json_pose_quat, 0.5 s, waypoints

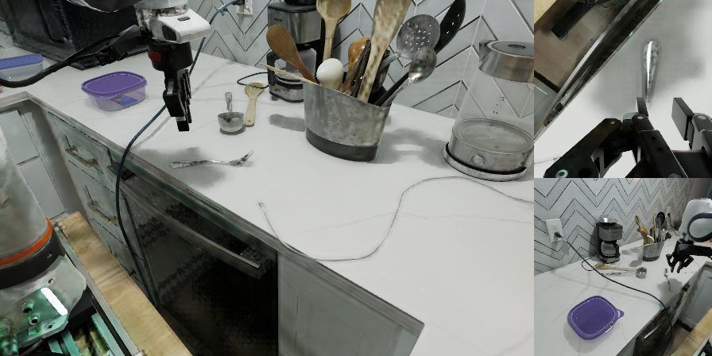R 343 -3 109, 2 -1 -100, 65 76 0, 30. Camera 33 -603 430, 54 61 -58, 74 -67 -2
{"arm": {"position": [0.343, -0.003, 0.109], "rotation": [0.010, 0.347, 0.938, -0.004], "gripper": 0.030}}

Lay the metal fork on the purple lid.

{"arm": {"position": [0.346, -0.007, 0.085], "rotation": [0.002, 0.364, 0.932, -0.001]}}
